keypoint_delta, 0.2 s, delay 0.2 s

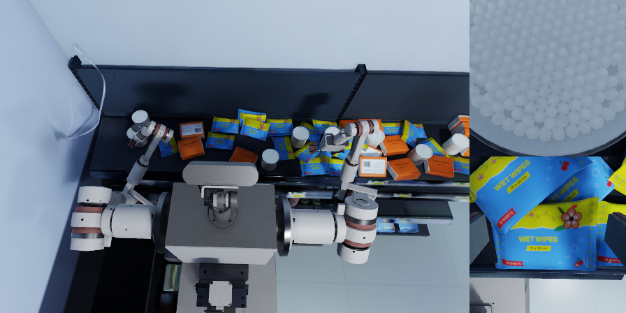R 386 1071 584, 1 97 25, 100 0 -2, 78. L -458 1143 704, -46 82 35, 59 0 80, 72. Camera 1171, 0 88 47, 100 0 0

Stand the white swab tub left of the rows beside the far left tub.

R500500500500500500500500500 L500501500504499505496499495
